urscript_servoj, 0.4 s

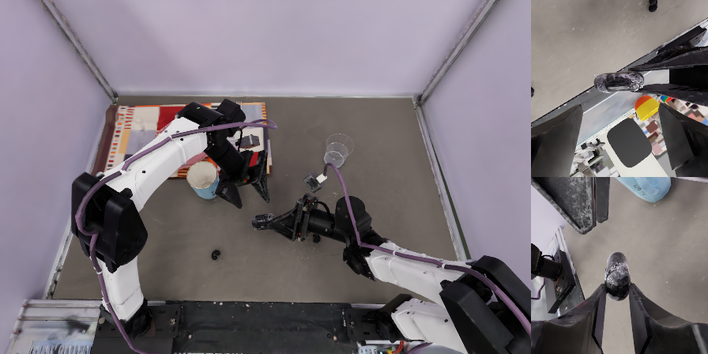R joints 33 80 20 45 -33 35, 224 -29 128, 37 90 -22, 60 -41 -69, 25. L joints -30 117 103 -74 36 -25, 271 28 162, -26 -52 -81, -2 -84 55, 81. Camera 12 -10 801, 45 1 -89, 1 -100 0
servoj([0.5687, 1.4021, 0.3438, 0.7934, -0.5836, 0.6110]) # right
rq_move(183) # right
servoj([-0.5185, 2.0415, 1.8062, -1.2857, 0.6224, -0.4320]) # left
rq_move(21) # left

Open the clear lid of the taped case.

servoj([0.6272, 1.3315, 0.4084, 0.5554, -0.4015, 0.8479]) # right
rq_move(228) # right
servoj([-0.5369, 2.0382, 1.7496, -1.2196, 0.6216, -0.4548]) # left
rq_move(19) # left
